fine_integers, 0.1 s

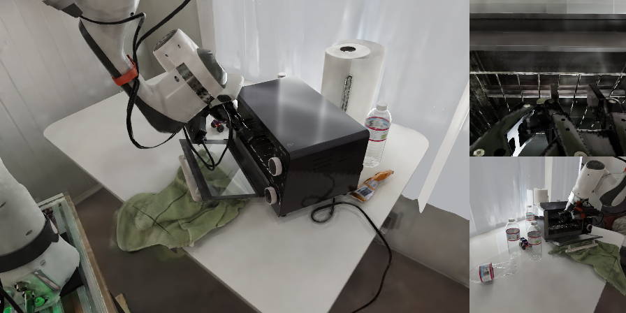R 565 -3 120, 48 -13 -87, 26 97 0, 35. Camera 159 -572 608, 41 67 -62, 82 -57 -7
56493,-319,11962,3391,25979,-885,3535

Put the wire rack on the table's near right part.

57740,-573,10611,3405,25995,-867,3535
